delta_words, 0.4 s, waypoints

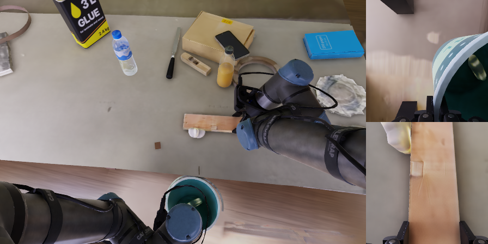R 154 739 401, -39 92 5, 11 -1 99, 60. L -21 828 49, 0 100 0, 11 0 99, 9. Camera 759, -5 87 49, 100 5 0

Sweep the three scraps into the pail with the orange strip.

R left 8 up 1 near 69 close 40 L right 0 tipaway 0 close 9
